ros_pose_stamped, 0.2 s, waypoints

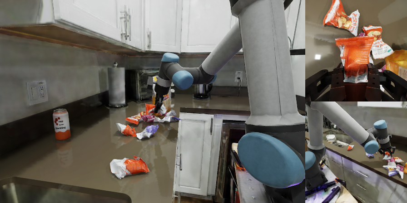R 534 -307 94, 33 -26 -91, 32 -87 37, 35. Camera 237 513 321, 35 -91 -21, -93 -36 1
pose: {position: {x: 0.5344, y: -0.3074, z: 0.0939}, orientation: {x: 0.958, y: 0.193, z: 0.138, w: 0.164}}
gripper: {position: 0.0354}

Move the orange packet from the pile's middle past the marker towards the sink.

pose: {position: {x: 0.5344, y: -0.3074, z: 0.1122}, orientation: {x: 0.958, y: 0.192, z: 0.139, w: 0.164}}
gripper: {position: 0.0002}
